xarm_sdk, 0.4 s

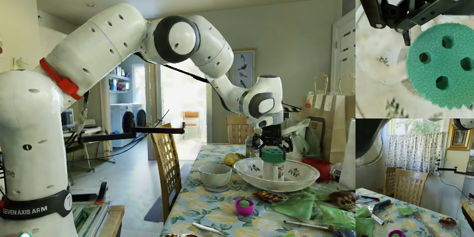R 712 383 121, 19 27 -94, -82 58 0, 83. Camera 269 -479 375, 7 99 -9, 100 -7 -3
arm.set_servo_cartesian([712.3, 383.1, 121.3, -179.7, 19.4, -125.0])
arm.set_gripper_position(850)

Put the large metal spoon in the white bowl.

arm.set_servo_cartesian([675.0, 332.1, 149.4, -179.7, 19.8, -124.8])
